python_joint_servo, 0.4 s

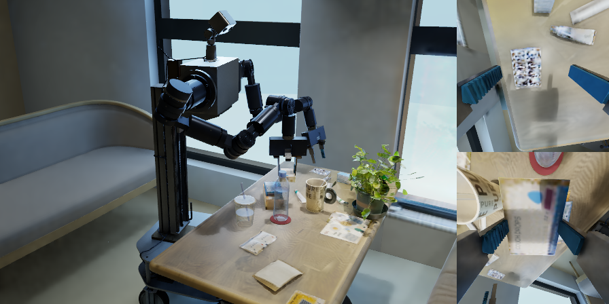R joints 150 -118 31 59 41 -109 -36, 440 -47 161, 1 0 -100, -96 -29 -1, 63. L joints -101 -90 107 -110 -5 102 2, 527 382 83, 29 -11 -95, -37 -93 0, 92. Torso joints 557. Base. Camera 768 -1796 899, -30 89 -34, 95 32 0
right.servo_j([2.627, -2.064, 0.535, 1.034, 0.721, -1.904, -0.625])
right.gripper.move(0.063)
left.servo_j([-1.760, -1.565, 1.872, -1.928, -0.084, 1.788, 0.039])
left.gripper.move(0.092)
torso.move(0.557)
base.move(0.000, 0.000, 0.000)

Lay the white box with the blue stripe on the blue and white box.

right.servo_j([2.483, -2.060, 0.417, 1.184, 0.694, -1.912, -0.521])
right.gripper.move(0.060)
left.servo_j([-1.759, -1.523, 1.847, -1.879, -0.118, 1.726, 0.045])
left.gripper.move(0.091)
base.move(0.000, 0.000, -0.001)
